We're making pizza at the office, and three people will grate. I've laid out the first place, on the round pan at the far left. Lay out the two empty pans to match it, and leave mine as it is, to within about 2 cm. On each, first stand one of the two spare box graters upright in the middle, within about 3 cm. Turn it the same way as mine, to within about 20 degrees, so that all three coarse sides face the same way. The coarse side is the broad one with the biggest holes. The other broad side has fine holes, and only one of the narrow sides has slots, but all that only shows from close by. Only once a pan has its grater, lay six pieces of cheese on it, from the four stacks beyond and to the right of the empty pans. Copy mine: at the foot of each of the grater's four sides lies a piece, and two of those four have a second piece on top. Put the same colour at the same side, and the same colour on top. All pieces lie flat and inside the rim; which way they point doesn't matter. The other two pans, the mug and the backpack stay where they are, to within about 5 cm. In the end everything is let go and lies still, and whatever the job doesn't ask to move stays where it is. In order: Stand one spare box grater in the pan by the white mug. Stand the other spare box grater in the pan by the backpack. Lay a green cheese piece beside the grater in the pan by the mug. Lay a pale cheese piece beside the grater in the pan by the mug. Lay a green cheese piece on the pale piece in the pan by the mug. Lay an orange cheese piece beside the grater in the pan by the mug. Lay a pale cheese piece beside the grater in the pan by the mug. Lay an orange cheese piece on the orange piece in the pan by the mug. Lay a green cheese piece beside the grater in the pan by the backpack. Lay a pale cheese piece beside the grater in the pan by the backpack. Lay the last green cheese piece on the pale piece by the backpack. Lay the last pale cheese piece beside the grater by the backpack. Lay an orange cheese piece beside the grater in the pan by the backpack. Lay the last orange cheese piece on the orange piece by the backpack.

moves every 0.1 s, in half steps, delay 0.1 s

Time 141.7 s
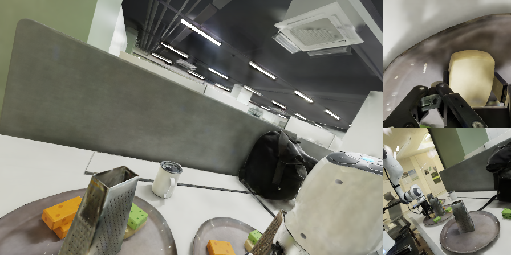C509 R567587306511599511431500572062e606424265

R504478499500500500508
R502456500
R502418500
R506382497500498498500
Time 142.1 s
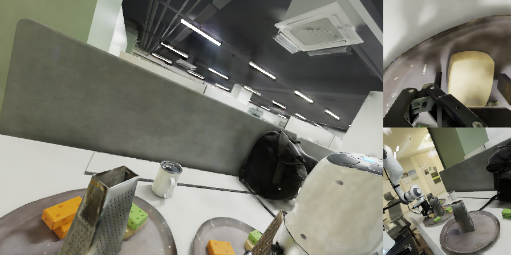C509 R566586306511599511430499572075e607424265

R511348492497492496500
R516324489497488496500
R522358488497488496500
R530356488495486497500
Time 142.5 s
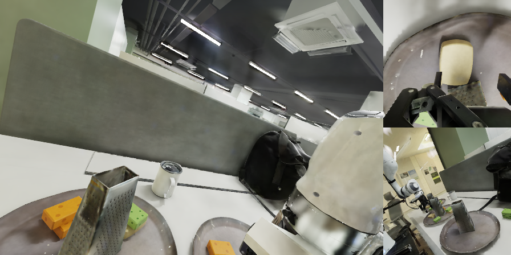C509 R563569307509599513429497570075e616415258

R536356487495482495500
R548350505493480495500
R559342521495478495500
R572370535495480497500
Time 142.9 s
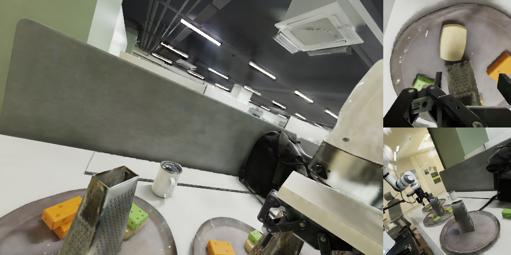C509 R565551309509599514424498565075e629408249

R580402544493480497500
R584432545491482498500
R566460528491486498500
R563476531491488498500
